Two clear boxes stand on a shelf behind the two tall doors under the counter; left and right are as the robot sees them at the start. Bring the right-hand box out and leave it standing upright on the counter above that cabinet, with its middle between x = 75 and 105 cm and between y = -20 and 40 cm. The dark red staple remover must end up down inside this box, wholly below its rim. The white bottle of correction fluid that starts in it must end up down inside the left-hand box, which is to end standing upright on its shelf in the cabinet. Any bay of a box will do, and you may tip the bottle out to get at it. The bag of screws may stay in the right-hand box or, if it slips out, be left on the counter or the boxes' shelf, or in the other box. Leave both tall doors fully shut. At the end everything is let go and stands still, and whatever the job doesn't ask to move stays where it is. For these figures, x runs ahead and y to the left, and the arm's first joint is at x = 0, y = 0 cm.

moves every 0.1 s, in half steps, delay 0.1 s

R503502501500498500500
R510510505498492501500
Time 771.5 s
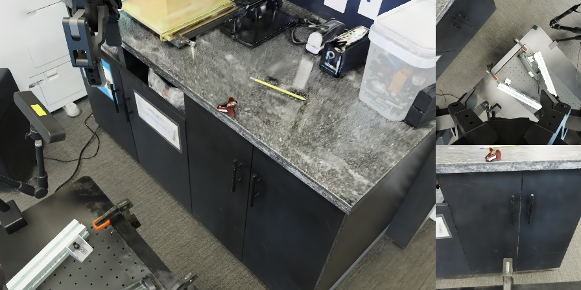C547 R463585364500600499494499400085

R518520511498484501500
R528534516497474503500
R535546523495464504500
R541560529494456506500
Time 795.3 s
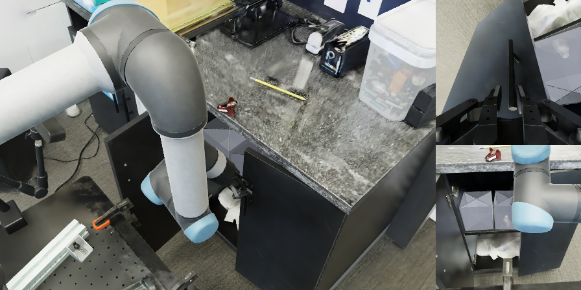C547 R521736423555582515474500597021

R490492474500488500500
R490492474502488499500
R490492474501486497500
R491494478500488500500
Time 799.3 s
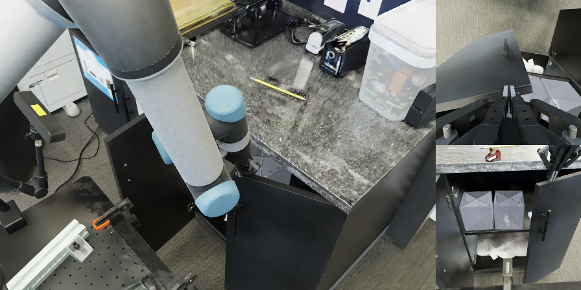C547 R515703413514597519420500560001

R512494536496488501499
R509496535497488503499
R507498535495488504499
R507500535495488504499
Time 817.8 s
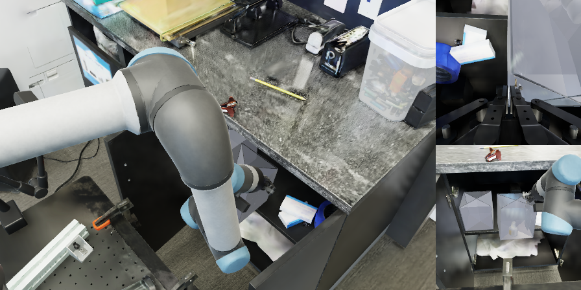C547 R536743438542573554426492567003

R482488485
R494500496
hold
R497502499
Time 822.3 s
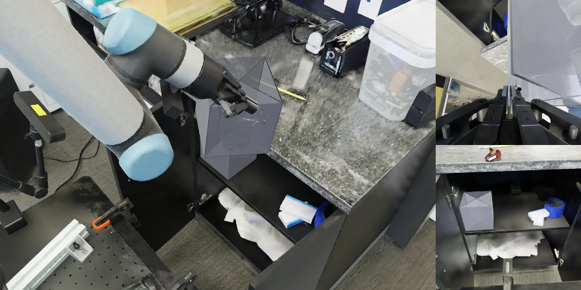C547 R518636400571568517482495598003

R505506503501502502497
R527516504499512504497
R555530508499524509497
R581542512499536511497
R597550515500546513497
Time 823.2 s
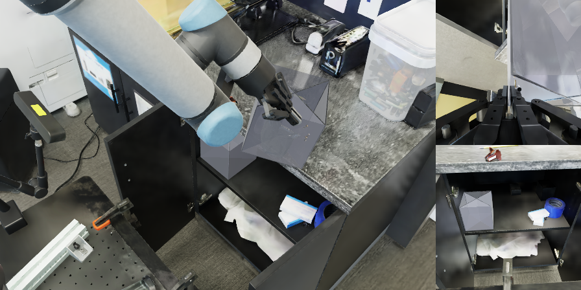C547 R544648404565574484526497596003

R591536523489554491497
R578530526487548487497
R565522525489540485497
R552516523489534485497
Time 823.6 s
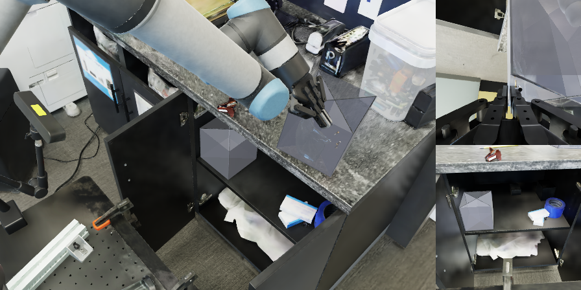C547 R560654408560569458557501582003

R538510519489524487497
R521506512493514492497
R508506506497504497497
R501506502
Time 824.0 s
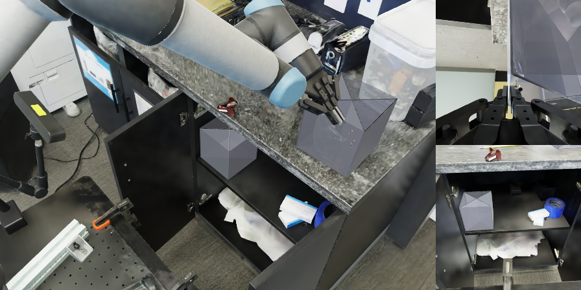C547 R567655410558562447568500573003

R499506503
R499504503
R499504503
hold
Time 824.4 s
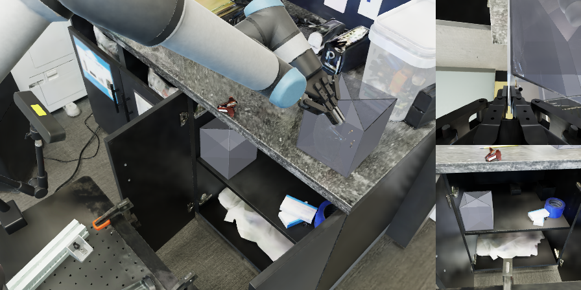C547 R567655411558562447568500574003

hold
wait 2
R500512500
R500524500
R500530500
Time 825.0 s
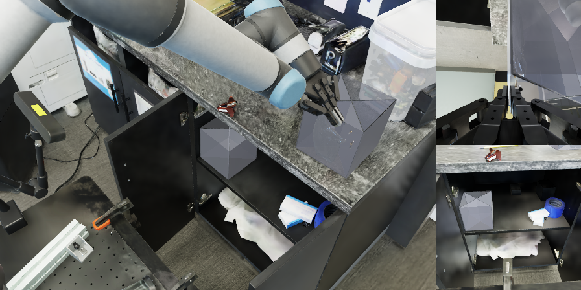C547 R567656411558562447568500574003

R502520499
R502512499
R502510499
R500508500
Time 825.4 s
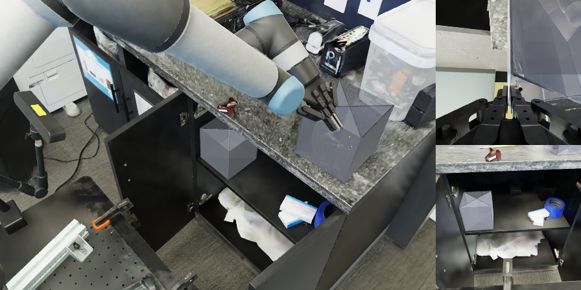C547 R567660411558562447568500574003

R500506500
hold
hold
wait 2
R500502500500500500517
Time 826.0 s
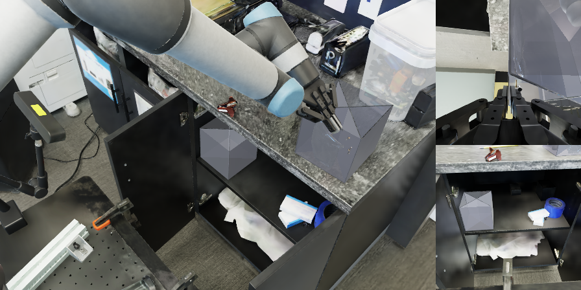C547 R567661411558562447568500574003

R500502500500500500517
R500502500500500500517
R500500500500500500506
hold
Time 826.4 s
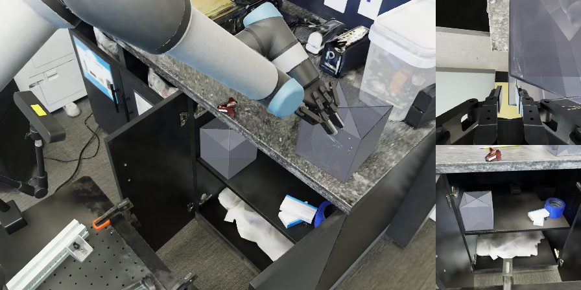C547 R567661411558562447568500574020

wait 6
R500488500
R500476500
R500466500
R500464500
R500462500
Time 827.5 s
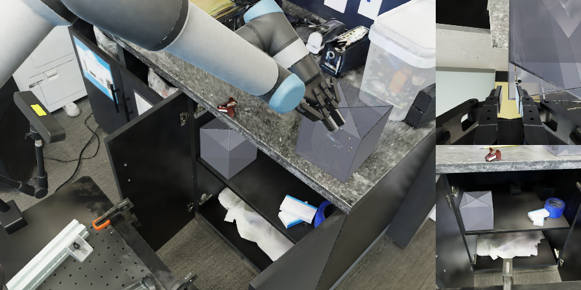C547 R567658411558562446568500574020

R500460500
R500468500
R499480498
R499490498
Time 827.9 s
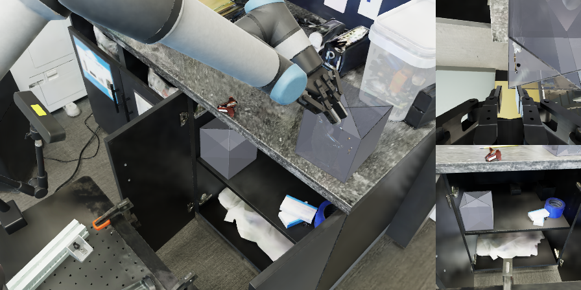C547 R567653411558562446568500574020

R499492498
R500492500
R500492500
R500494500
R500496500
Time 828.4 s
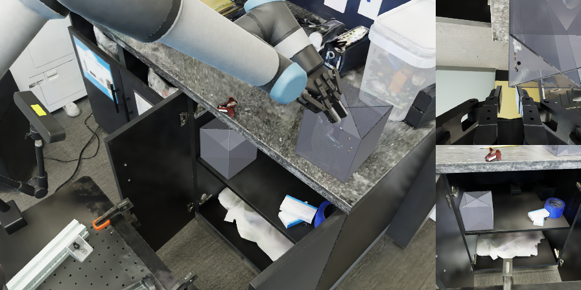C547 R567652411558562446568500574020

hold
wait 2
R502500499501498502500
R508502498505492509500
R513504496509484516500
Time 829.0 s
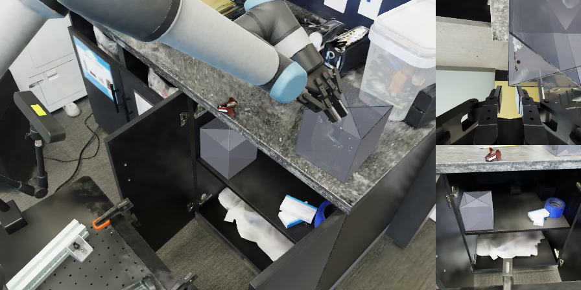C547 R567652411558562447567501574020

R519502494511474522500
R524498496514464523500
R529490499515456520500
R530482503516450518500
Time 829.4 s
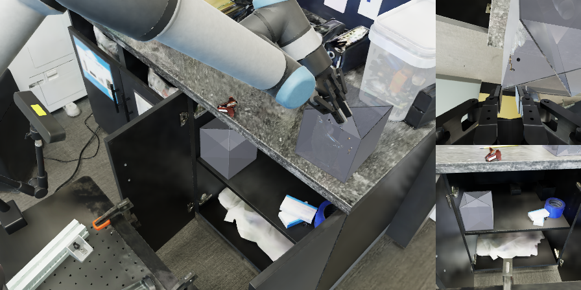C547 R570652411557573463552502585020

R529472505514448512500
R526466509513450506500
R523466507509456501500
R516470505506464498500
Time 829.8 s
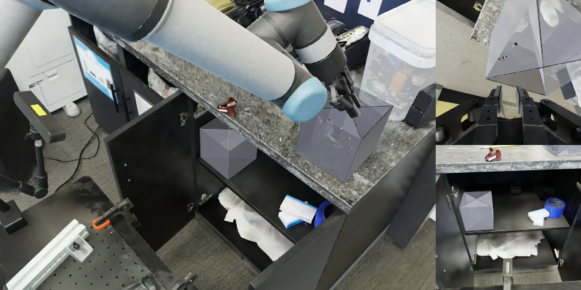C547 R575647413559580489522497597020

R511480501504476499500
R506490498502490499500
R505498496
R503500497
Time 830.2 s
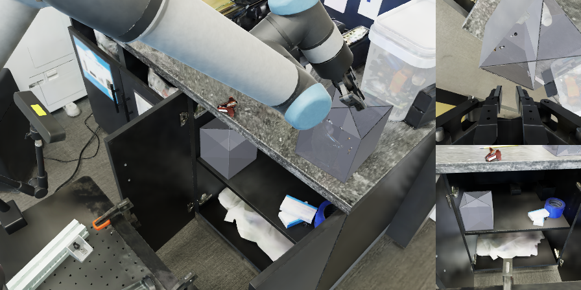C547 R576644413560580499509495599020

hold
hold
R504502501502496499500
R514512504503486501500
R524522509504472501500
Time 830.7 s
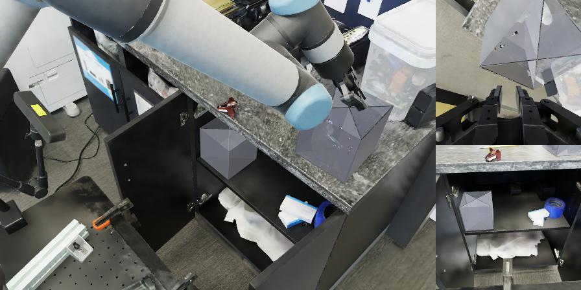C547 R577644413561580500507494600020

R536534514504460499500
R541538516505450496500
R545538515506442492500
R544532513506438487500
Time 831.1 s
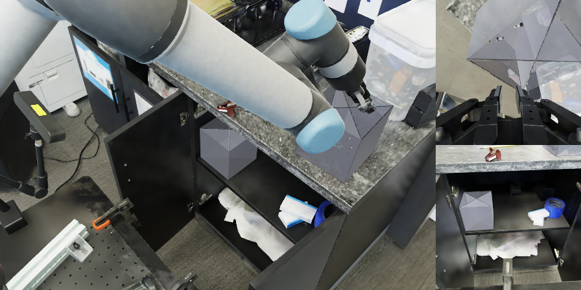C547 R583648416559578519481491598020

R543526509507436481500
R537520505505438475500
R529516499504444473500
R520512496502454474500
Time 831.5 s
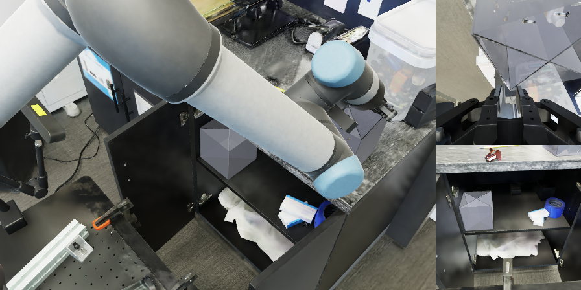C547 R591651418556569545443493582020

R513508496502466480500
R507508496502478487500
R503508497500490494500
R499508498
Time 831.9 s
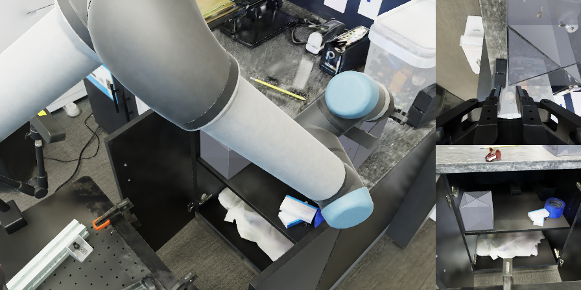C547 R593652417554562557427500568020

R500508500
R498508501
R498508501
R498508501
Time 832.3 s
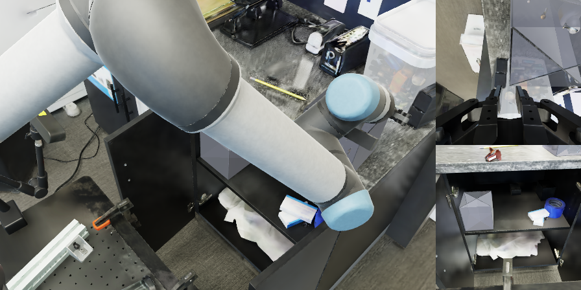C547 R593652417554562558427501568020

R499506503
R499504503
hold
hold
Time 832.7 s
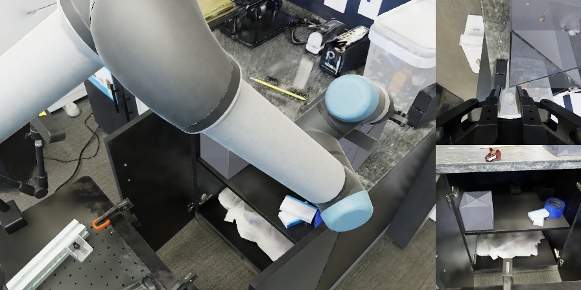C547 R593653417554562557427500568020

hold
R498512501
R498524501
R498532501
R498534501
R498522501
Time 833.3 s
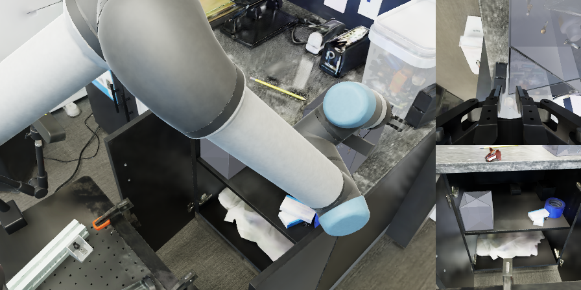C547 R593657417554562557427500568020

R498514501
R500510500
R500514500
R500514500
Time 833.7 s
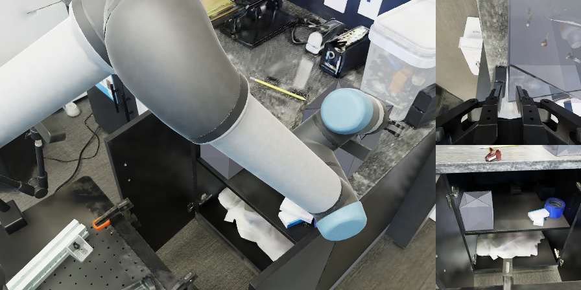C547 R593660417554562557427500568020

R500508500
R500506500
hold
hold
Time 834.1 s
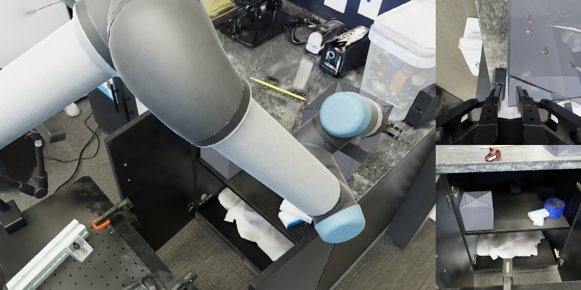C547 R593662417554562557427500568020

hold
hold
R500498500502500499480
R500500500500500500480
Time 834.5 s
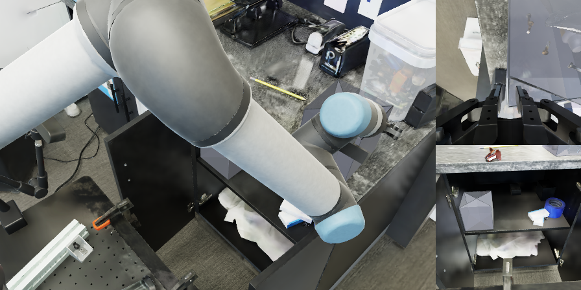C547 R593662417554562558427500568019

R500500500500500500481
R499502498501500502495
R500502500
hold
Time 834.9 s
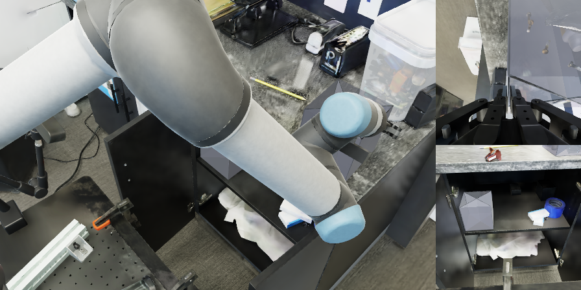C547 R593661417553562558426500568003

hold
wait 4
R497488499494502496497
R497478499491502490497
R496466499487500487497
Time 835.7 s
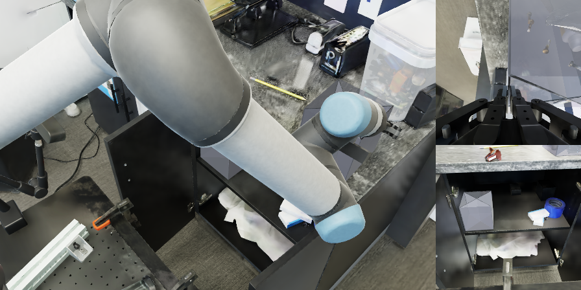C547 R593661417554562557427502568003

R498460501489498487497
R497454503489498487497
R499462504492500488497
R497460505491500486497
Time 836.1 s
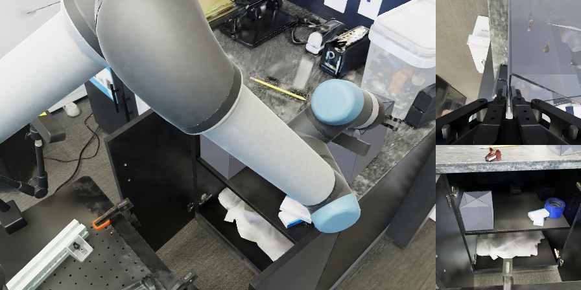C547 R592657416558562552427511568003

R497456505489498485497
R496452506488498483497
R494452508485498480497
R490452509481500474497
